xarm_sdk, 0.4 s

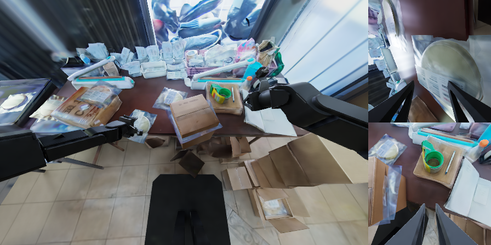R 526 -242 239, 55 15 -82, 27 -96 0, 19. L 530 311 45, 68 -21 -70, -67 20 -72, 61. Base. Camera 219 23 596, 50 1 -87, 1 -100 0
right.set_servo_cartesian([526.4, -242.2, 238.8, -179.9, -35.0, 15.4])
right.set_gripper_position(162)
left.set_servo_cartesian([530.0, 311.0, 45.0, -134.2, -0.1, -107.0])
left.set_gripper_position(515)
base.move(0.0, 0.0, 0.0)

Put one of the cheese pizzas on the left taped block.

right.set_servo_cartesian([526.4, -242.2, 238.6, -179.9, -35.0, 15.4])
right.set_gripper_position(171)
left.set_servo_cartesian([510.0, 312.3, 44.3, -135.1, -0.3, -107.0])
left.set_gripper_position(525)
